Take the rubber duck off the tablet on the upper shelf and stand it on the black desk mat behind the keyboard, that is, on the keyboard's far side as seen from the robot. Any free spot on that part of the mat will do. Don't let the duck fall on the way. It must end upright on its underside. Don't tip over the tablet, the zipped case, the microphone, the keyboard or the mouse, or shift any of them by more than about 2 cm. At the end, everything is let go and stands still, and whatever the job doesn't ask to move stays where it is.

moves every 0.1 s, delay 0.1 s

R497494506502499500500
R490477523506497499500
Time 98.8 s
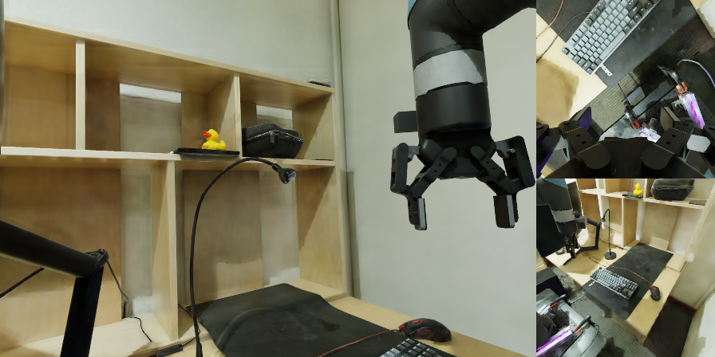C496 R557511337499600497599500486085

R478453546513493498500
R462427570520490497500
R445405587526487497500
R452421572522489498500
R441413574524488499500
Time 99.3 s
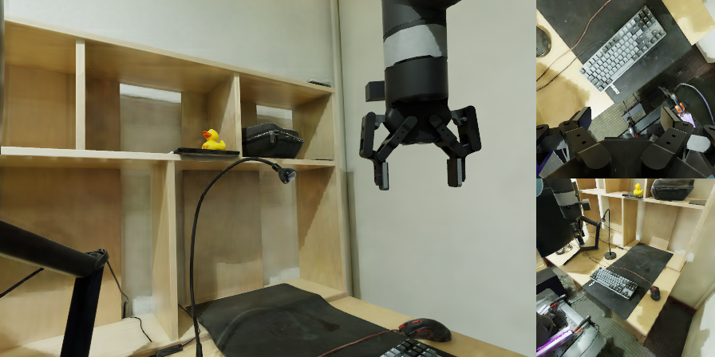C496 R547493355501599515600499495085

R435413570524489500500
R447432553519491501500
R447435548518492501500
R457449536514494501500
R469465525509496501500
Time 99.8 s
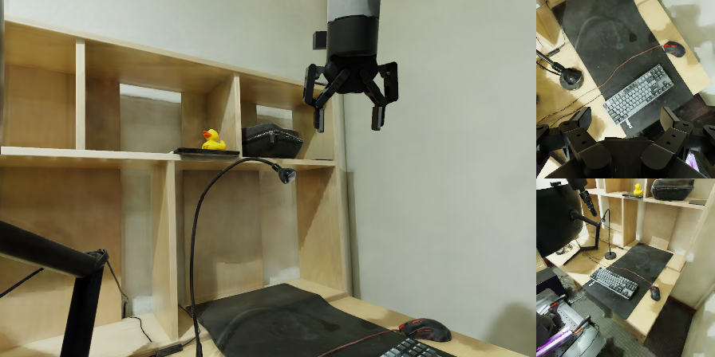C496 R531470372498593536600500505085

R480478515506498501500
R489489508503499500500
R494496504
R497499502
R498501501
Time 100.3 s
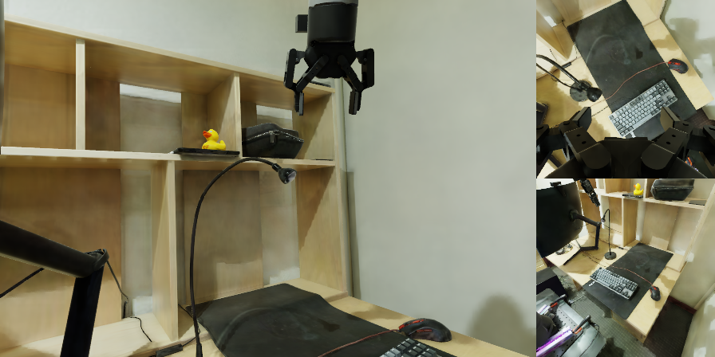C496 R526465376497591541600500507085

hold
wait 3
R496497507501499501500
R484489526505498501500
R466478553510495502500
R444466584517493503500
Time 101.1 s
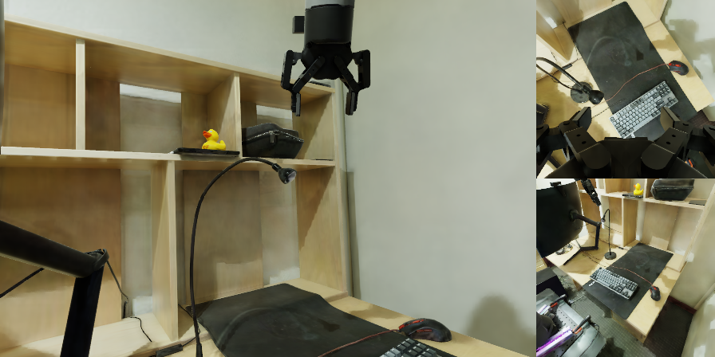C496 R524464379497591542600500508085

R423458611523491504500
R434465593520492503500
R421465604523492503500
R411467609525491504500
R428475587521493503500
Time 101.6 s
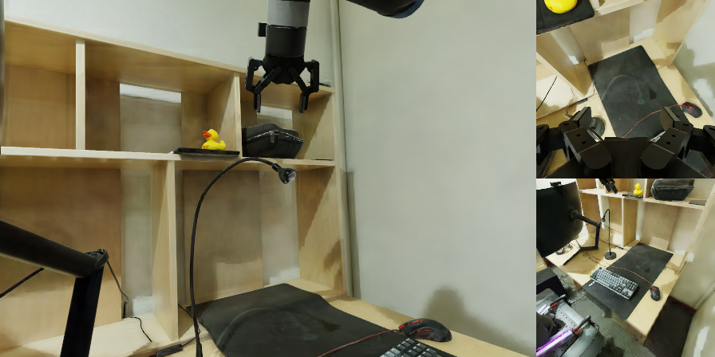C496 R503453409489579560599501516085

R418478592523493504500
R416484588524493504500
R414488585524493505500
R420493574523494504500
R437497556518495504500
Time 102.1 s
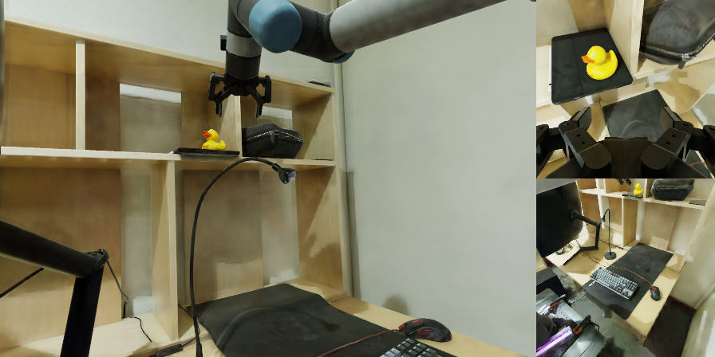C496 R478447436481561577597501524085

R458500536512497502500
R475501520507498501500
R487501510503499500500
R494501505
R498500503
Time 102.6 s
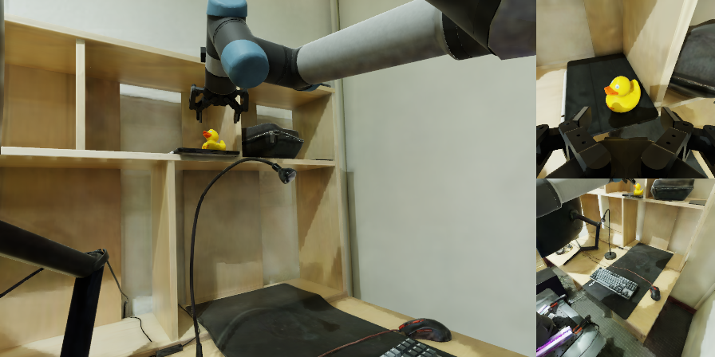C496 R468447445478553582597500526085

R499500501
hold
hold
hold
hold
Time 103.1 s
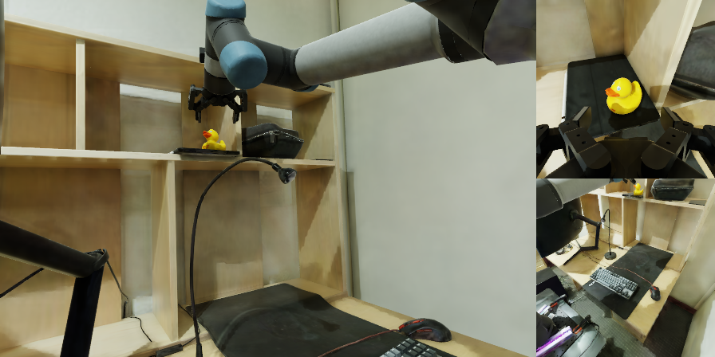C496 R467447445478553582596500526085

R498504504
R496507509499501500500
R495510512
R494512515498502500500
R493513517498503500500
R493512517498503500500
R494513518498503500500
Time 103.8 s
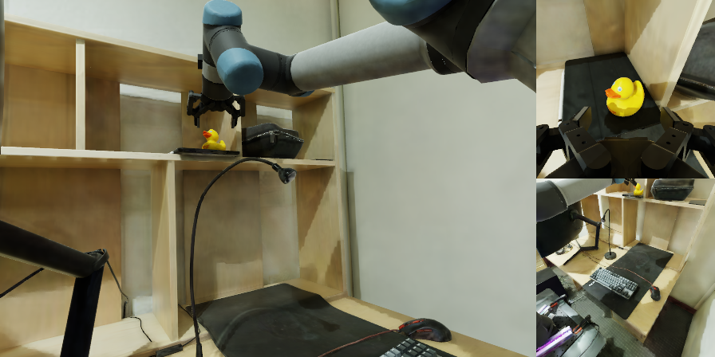C496 R465450449479555581597500525085

R494513519
R494513518
R495513519
R495513519
R496513519
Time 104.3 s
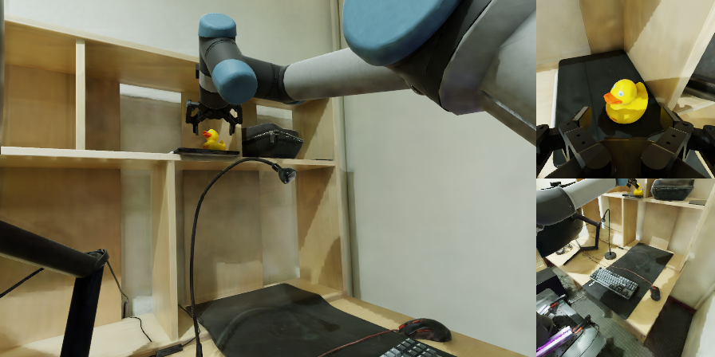C496 R463454454481556581597500523085

R496513519
R497513520
R497513519
R497512518
R498511516
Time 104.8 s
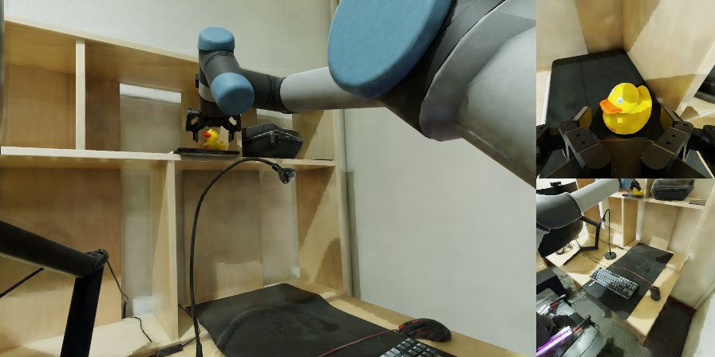C496 R462458460481556581597500523085

R498509513
R499507511
R500505509
R500504507
R500502505500500500460
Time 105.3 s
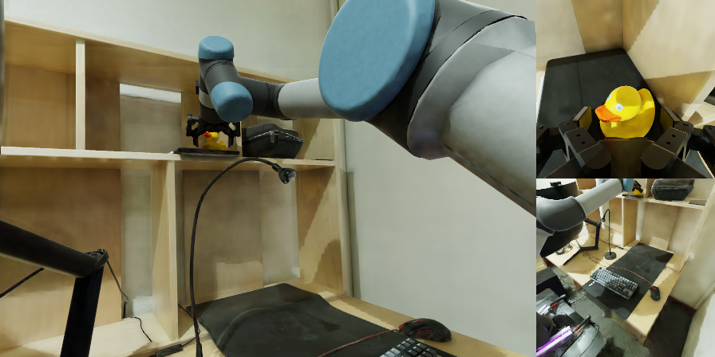C496 R461460463481556581597500523085

R501502503500500500460
R501501502500500500460
R501501502
R501501501500501500460
R501501501500501500460
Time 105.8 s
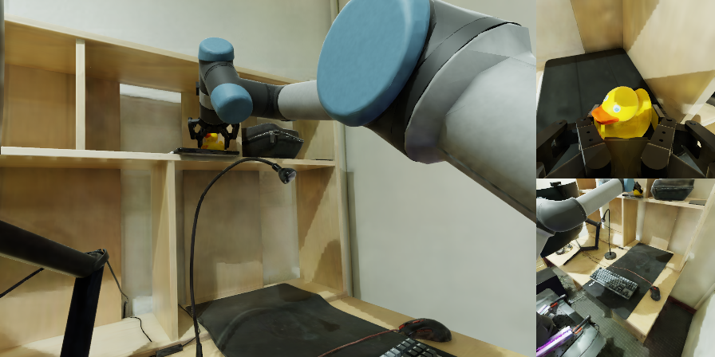C496 R461460463481556581597500523059

R501500501500501500460
R501500501500500500460
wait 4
R500495499
R500490498
R501485495
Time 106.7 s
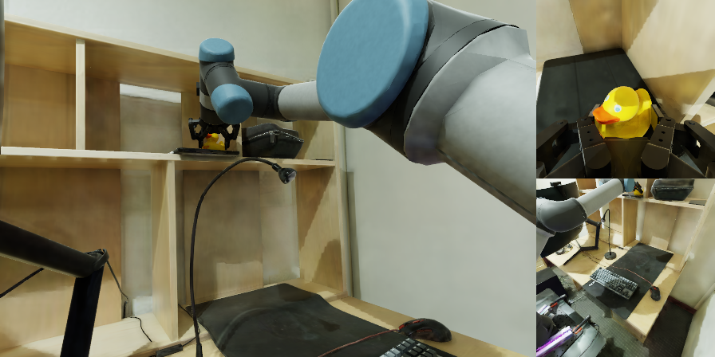C496 R462460464481556581597500523058

R502482492
R503480489
R503478488
R503479489
R502482490
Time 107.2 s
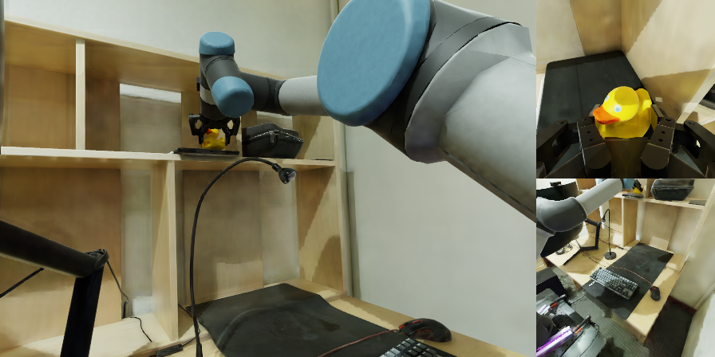C496 R462456462481556580597499523058

R501485493
R501487494
R500489495
R500489495
R500490496
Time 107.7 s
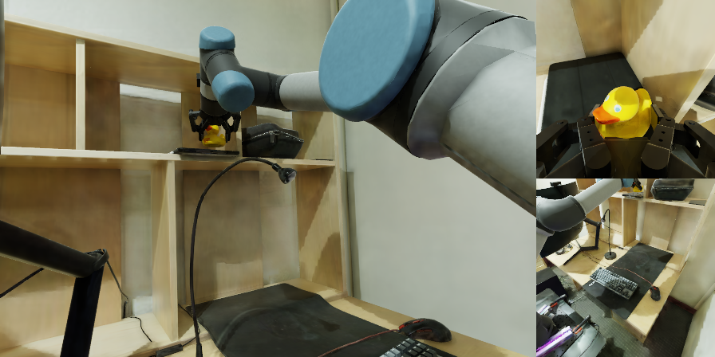C496 R463455461481556581597499523058

R500492497
R500495498
R500498499
hold
R500502501
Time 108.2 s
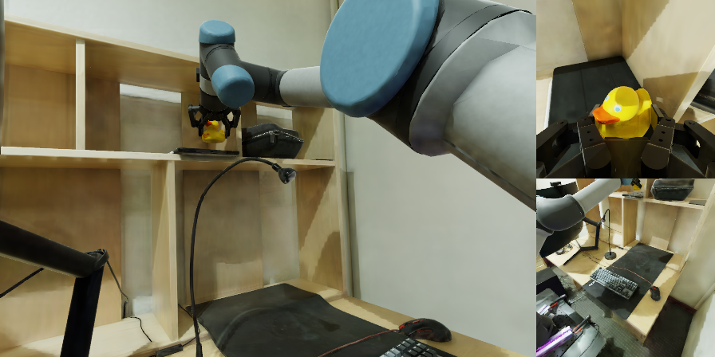C496 R463452460481555581597500523058

R500503501
R500503501
R500503501
R500503501
R500502501
R500502501
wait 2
R501501500499499500490
R504501497498494499490
R508500492497488499490
R514499484496480498490
R519497474496473498490
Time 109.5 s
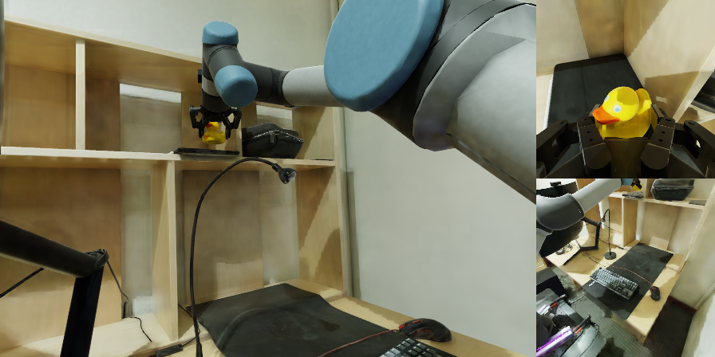C496 R463454459477557579596499529058

R525496462497467498490
R529495449498463499490
R531495438500461501490
R531495430502462502490
R530496428503465504490
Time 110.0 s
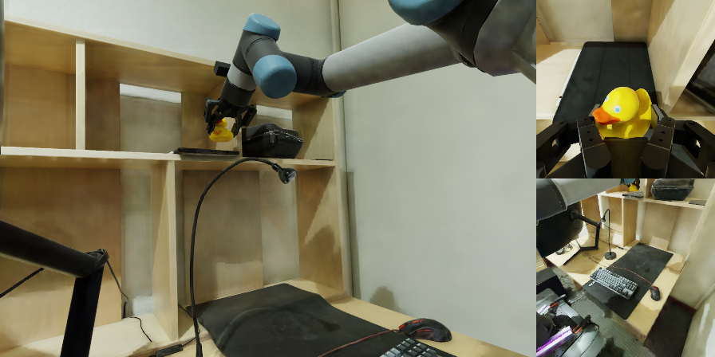C496 R471453447452560564579500561058

R526496433504470504490
R520497446504477504490
R513497463503485503490
R508497478502491502490
R504497488501496501490
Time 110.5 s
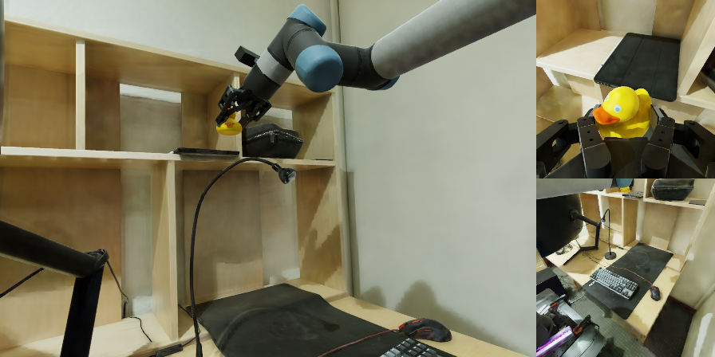C496 R478453430435556551561500579058

R502497494
R501497497
R501498498
R501498499
hold
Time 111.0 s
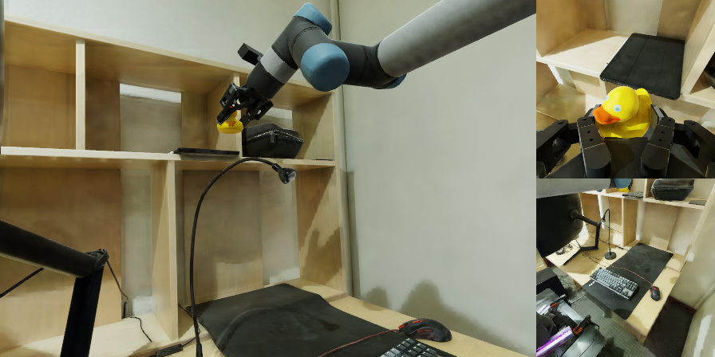C496 R478453429434556550560500580058

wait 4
R501511506500499499490
R505542521500496498490
R514588541499493496490
R526642559498488495490
R524628552498490495490
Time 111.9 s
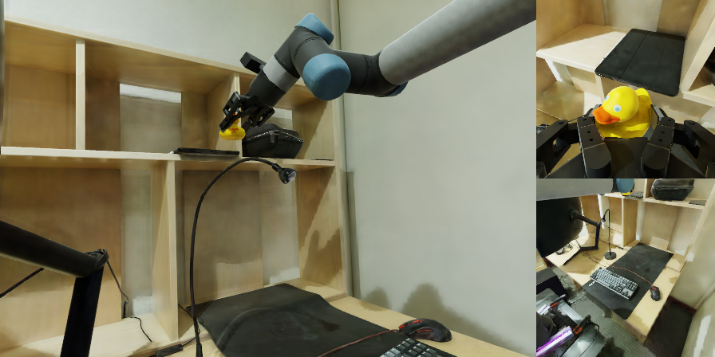C496 R480464435433557548557499582058

R519600538498492497490
R530627539498490497490
R524600528498492498490
R541647532498489498490
R534619523498491499490
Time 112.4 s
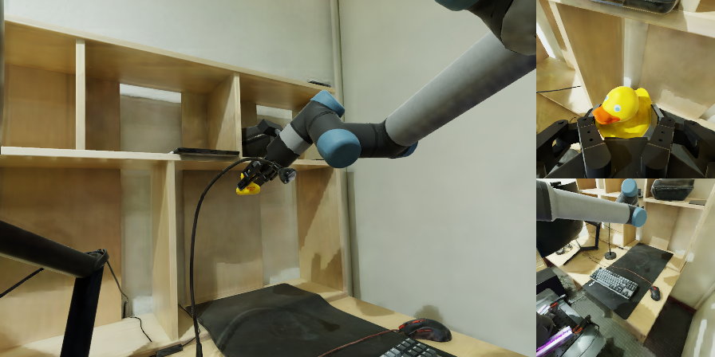C496 R488498447431560540549498587058

R550656519498488500490
R540622512498491500490
R552649503499489502490
R540615499499492502490
R549632489500490503490
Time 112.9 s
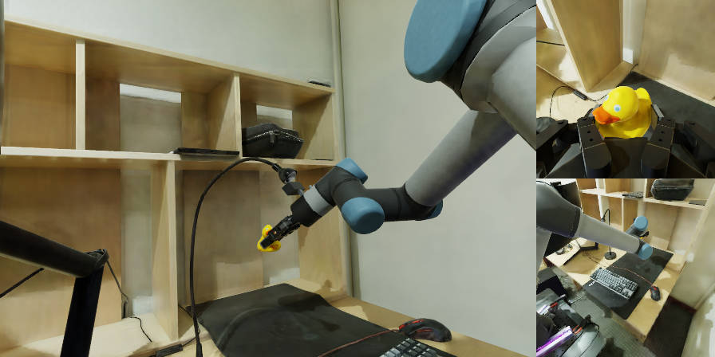C496 R502538452427560532539499592058

R538600489499493503490
R543609481500492504490
R541603476500493505490
R536589476500494504490
R525565480500496503490
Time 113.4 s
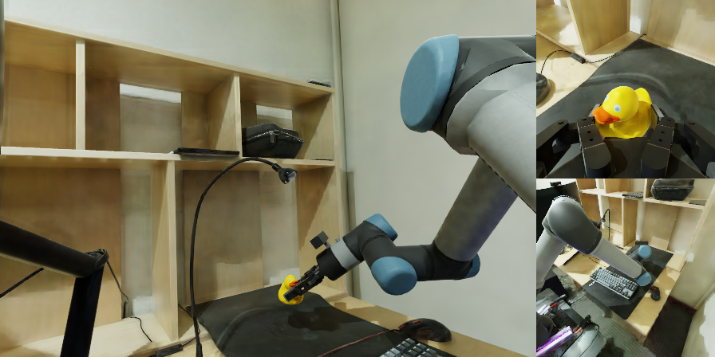C496 R514569447422557526531499595058

R516542486500497502490
R508525492
R504515495
R501510497
R500507498
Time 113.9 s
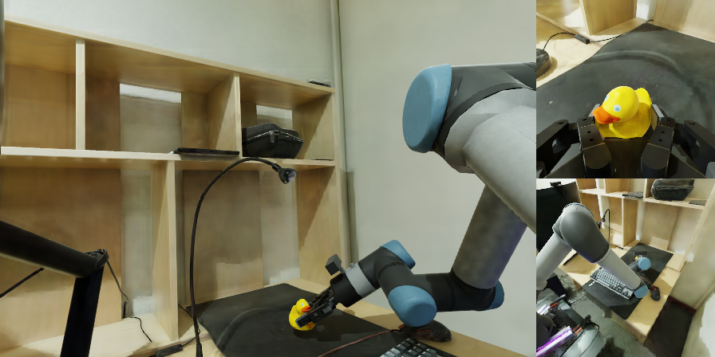C496 R518578445421556525529499596058

R500506498
R500504499
R500502499
hold
hold
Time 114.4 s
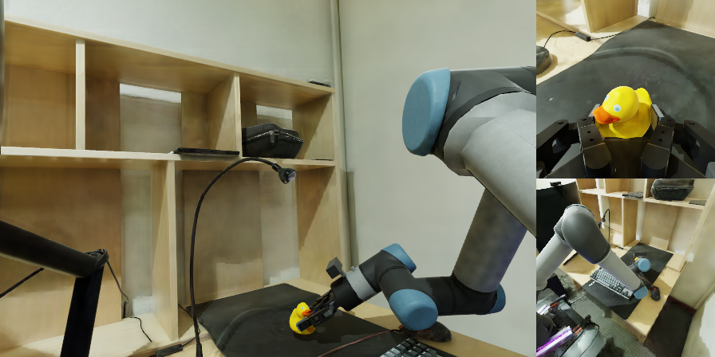C496 R518580444421556524529500596058

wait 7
R500501501
R500503501
R500504501
R500506501
R500507501
R500508501
R500508501
R500507501
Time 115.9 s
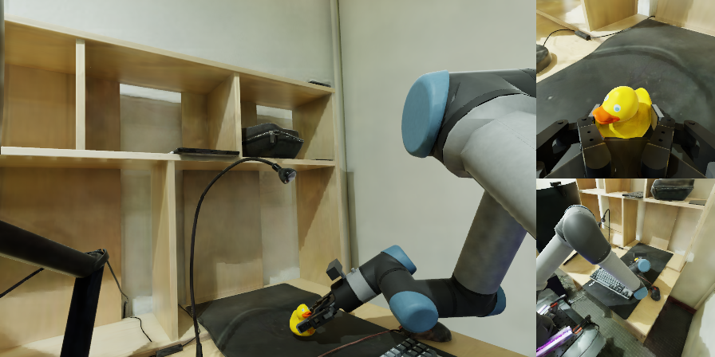C496 R518581444421556524529500596058

R500507501
R500506501
R500506501
R500506501
R500507501
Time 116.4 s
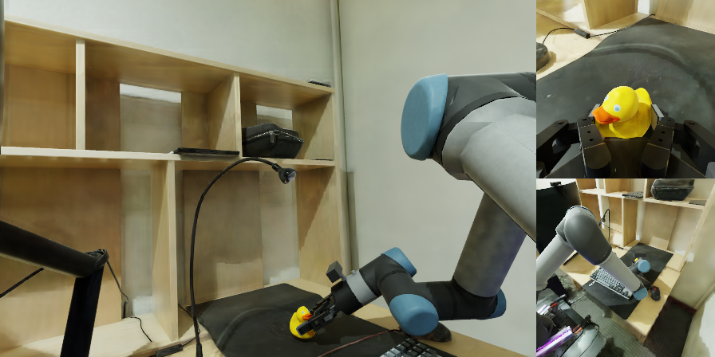C496 R518582444421556524529500596058

R500507501
R500507501
R500507501
R500506501
R500506501
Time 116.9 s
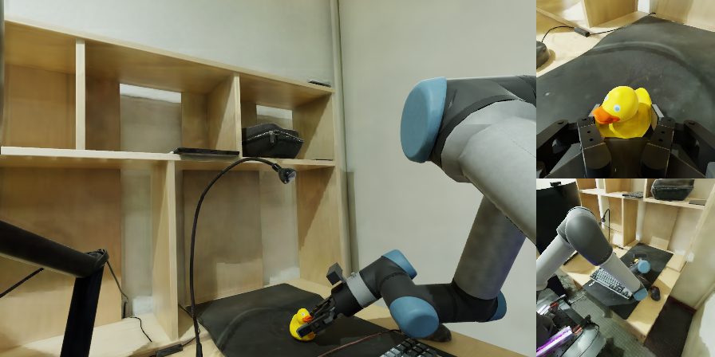C496 R518583444421556524529500596058

R500506501
R500505501500500500527
R500504501500500500527
R500503501500500500527
R500503501500500500527
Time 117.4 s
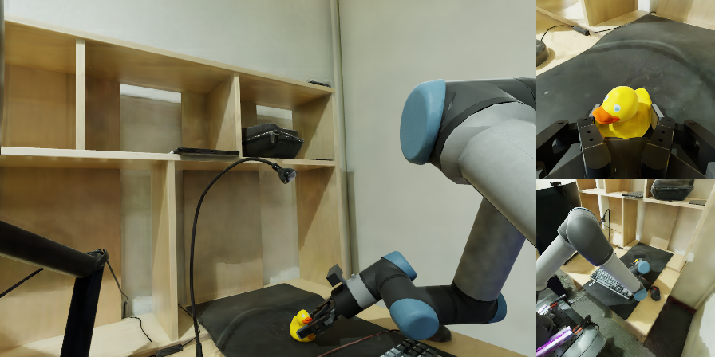C496 R518584444421556524529500596063

R500503501500500500522
R500502500500500500508
hold
hold
hold
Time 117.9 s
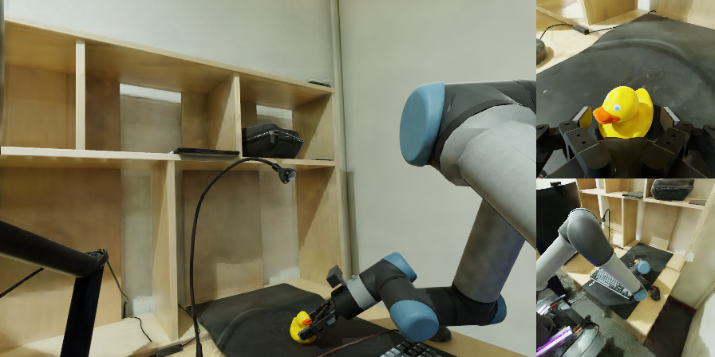C496 R518585444421556524529500596085

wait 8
R511489498
R534467493
R557446485
R562441481
R550451484
R533467488
R518480493
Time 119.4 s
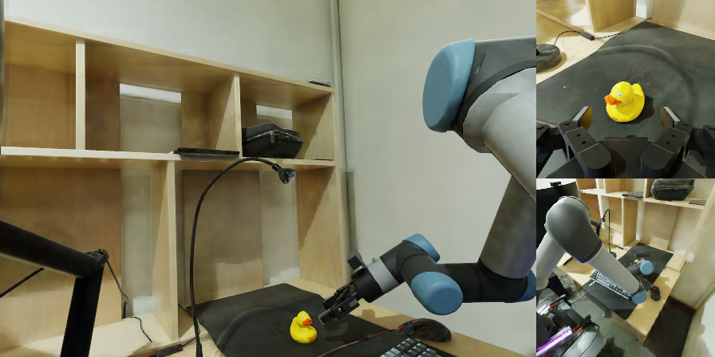C496 R533572440421556524529500596085

R509489497
R504493499
R502495500
R501497500
R500498500
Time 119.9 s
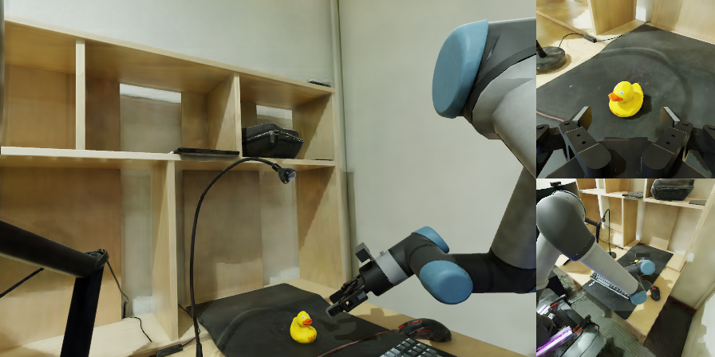C496 R535569439421556524529500596085

hold
hold
hold
hold
hold
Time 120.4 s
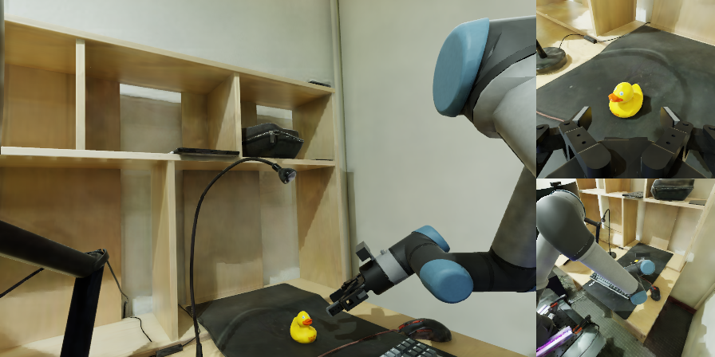C496 R535569439421556524529500596085

hold
hold
hold
hold
hold
